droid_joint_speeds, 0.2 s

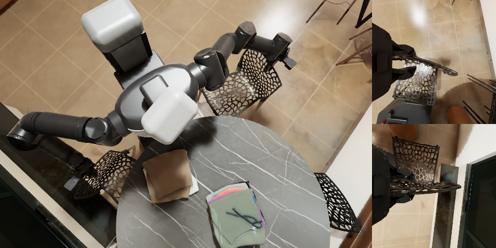R joints 83 -48 -23 -110 -111 -3 -30, -1 -581 -49, 10 -31 -95, -91 -41 4, 25. L joints 37 50 41 -57 6 35 -54, 36 777 -26, 13 6 -99, 14 -99 -5, 27. Camera 240 -35 1203, -15 10 -98, 55 84 0

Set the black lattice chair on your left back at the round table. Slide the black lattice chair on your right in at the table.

[0.00, 0.00, 0.00, 0.00, 0.00, 0.00, 0.00, 1.00, -0.03, -0.02, 0.04, -0.04, 0.03, 0.15, 0.04, 1.00]
